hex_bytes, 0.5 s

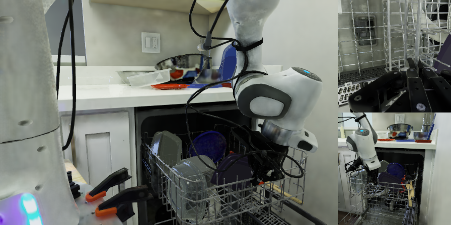R 262 332 591, -13 94 32, -34 -34 88, 5. Camera 93, 0 20 98, 100 0 0

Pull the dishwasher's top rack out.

800559711800800800FF6
